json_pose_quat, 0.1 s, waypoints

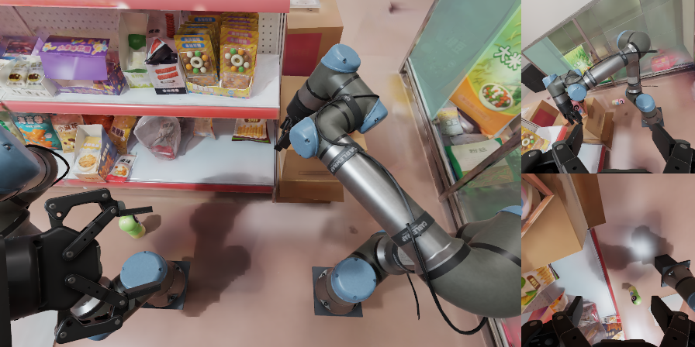R 364 -78 552, -3 37 -93, -97 20 12, 87. L -72 97 889, 40 -77 -50, -88 -18 -44, 88. Camera -169 -32 1239, 51 1 -86, 4 -100 1
{"right": {"position": [0.364, -0.078, 0.552], "rotation": [0.105, -0.610, 0.769, 0.160], "gripper": 0.087}, "left": {"position": [-0.072, 0.097, 0.889], "rotation": [0.138, 0.596, -0.627, 0.482], "gripper": 0.088}}

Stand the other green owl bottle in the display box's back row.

{"right": {"position": [0.322, 0.019, 0.476], "rotation": [0.041, -0.528, 0.831, 0.170]}, "left": {"rotation": [0.139, 0.593, -0.627, 0.485]}}
